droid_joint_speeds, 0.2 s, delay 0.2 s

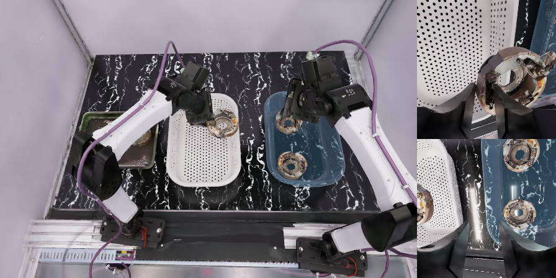R joints 25 86 91 -58 3 27, 323 -139 266, 57 22 -79, 3 -97 -24, 41. L joints -29 93 82 -50 3 -42, 319 96 183, 40 -28 -87, 14 -92 36, 26. Camera -161 -2 973, 47 10 -88, 13 -99 -4

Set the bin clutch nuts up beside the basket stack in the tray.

[-0.13, -0.09, -0.17, 0.00, -0.01, -0.18, 0.52, 0.11, -0.07, -0.05, -0.05, 0.04, 0.07, 1.00]
